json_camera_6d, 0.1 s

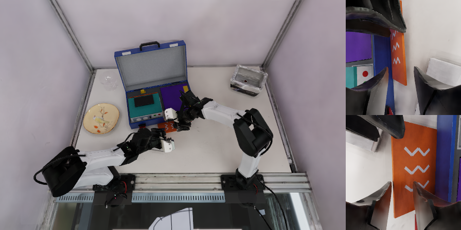R 23 60 992, -64 45 62, -21 -89 41, 31. L -44 95 966, 73 -25 63, 13 97 22, 37. Camera 962, -3 -50 -86
{"right": {"position": [0.023, 0.060, 0.992], "rotation": [-0.735, -0.132, -0.666, -0.214, -0.886, 0.412], "gripper": 0.031}, "left": {"position": [-0.044, 0.095, 0.966], "rotation": [0.667, 0.079, -0.741, 0.133, 0.966, 0.222], "gripper": 0.037}}

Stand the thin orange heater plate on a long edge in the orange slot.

{"right": {"position": [0.023, 0.059, 0.992], "rotation": [-0.734, -0.132, -0.666, -0.214, -0.886, 0.411], "gripper": 0.030}, "left": {"position": [-0.041, 0.090, 0.966], "rotation": [0.658, 0.076, -0.749, 0.167, 0.955, 0.244], "gripper": 0.036}}
